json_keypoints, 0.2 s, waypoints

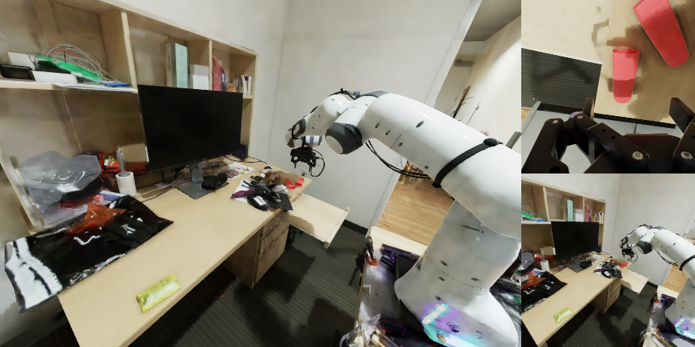R 566 -570 105, 1 -25 -97, 99 14 -3, 88. Camera 233 505 549, 46 -78 -42, -83 -55 11
{"arm": {"points": [564.5, -540.5, 221.5, 512.3, -577.7, 106.7, 618.8, -562.9, 103.8]}}

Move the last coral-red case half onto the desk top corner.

{"arm": {"points": [563.1, -537.2, 225.9, 512.4, -575.1, 110.7, 618.4, -558.2, 108.5]}}
